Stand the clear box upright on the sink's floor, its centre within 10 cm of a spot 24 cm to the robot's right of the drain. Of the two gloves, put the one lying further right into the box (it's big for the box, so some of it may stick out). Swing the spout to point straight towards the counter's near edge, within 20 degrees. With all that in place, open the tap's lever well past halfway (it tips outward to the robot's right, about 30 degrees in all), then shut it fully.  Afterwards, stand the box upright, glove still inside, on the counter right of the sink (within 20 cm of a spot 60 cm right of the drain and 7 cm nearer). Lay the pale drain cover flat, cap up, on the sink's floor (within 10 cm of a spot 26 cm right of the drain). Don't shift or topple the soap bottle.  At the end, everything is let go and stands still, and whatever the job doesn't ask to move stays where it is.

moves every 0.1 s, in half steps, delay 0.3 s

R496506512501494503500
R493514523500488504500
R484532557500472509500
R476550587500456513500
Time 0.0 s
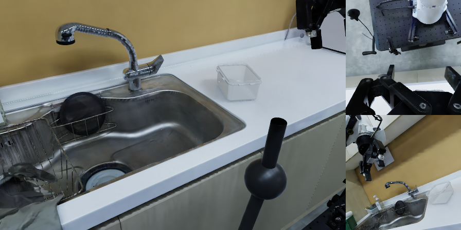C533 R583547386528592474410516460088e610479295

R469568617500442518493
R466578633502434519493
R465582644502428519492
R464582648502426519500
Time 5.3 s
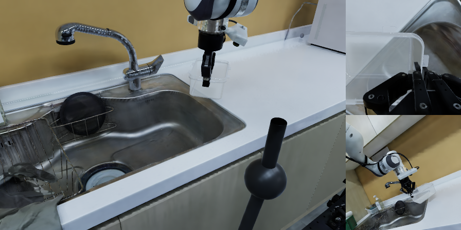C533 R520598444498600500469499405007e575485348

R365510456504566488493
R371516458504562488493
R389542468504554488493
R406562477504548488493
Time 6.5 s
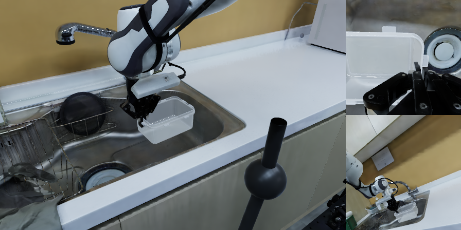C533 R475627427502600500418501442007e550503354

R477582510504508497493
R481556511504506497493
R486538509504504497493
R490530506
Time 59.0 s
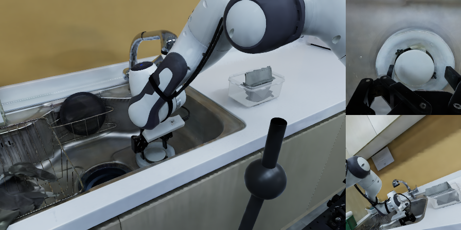C533 R481663438507600505416509446088e544526369

R486420444502504492500
R500440455502504492500
R513466471504504493500
R521486481504504493500
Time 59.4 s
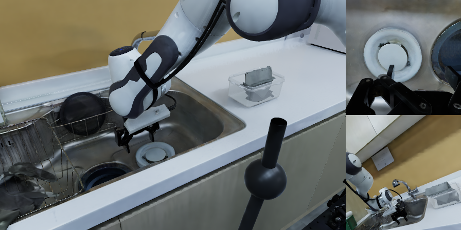C533 R470647428509599506416510446088e543518362

R525494486502504492500
R525498490502504492500
R522496491503504495500
R522494493503502495500
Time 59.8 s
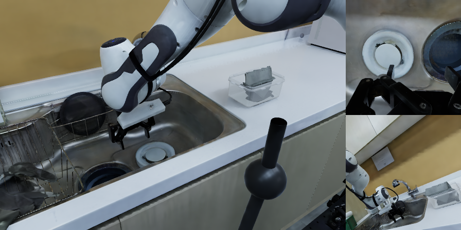C533 R469644426509599505416510446088e543515359

R519494494503502495500
R513492496
R508494497
R503496499
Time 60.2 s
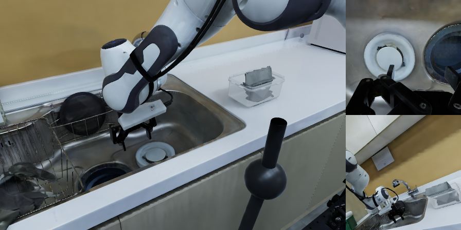C533 R471644425511599506416512447088e543514359

hold
hold
hold
hold
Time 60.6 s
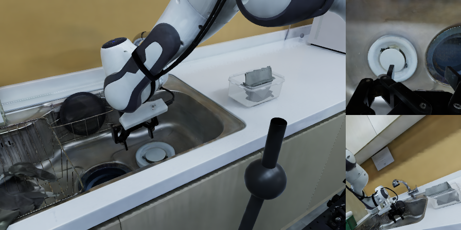C533 R472643425512599506416513448088e544513358

hold
hold
hold
hold
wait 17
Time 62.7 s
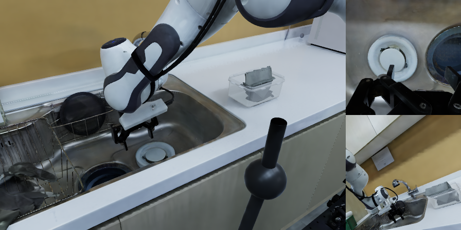C533 R472643425512599506416513448088e544513358

done
